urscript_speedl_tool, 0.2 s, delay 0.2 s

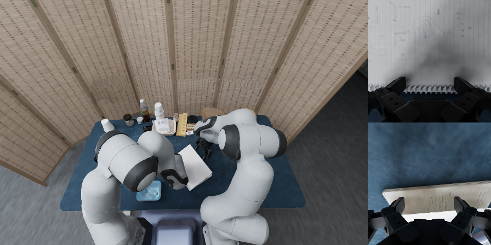R 97 1029 555, -37 89 -25, 49 -4 -87, 85. L -36 1065 436, 41 87 28, 55 0 -83, 85. Camera 1082, -1 77 63, 100 1 0

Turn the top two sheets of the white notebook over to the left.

speedl(in_tool([0.004, 0.001, -0.001, 0.00, 0.00, 0.00]), a=5) # right
rq_move(0) # right
speedl(in_tool([0.000, 0.000, 0.000, 0.00, 0.00, 0.00]), a=5) # left
rq_move(0) # left
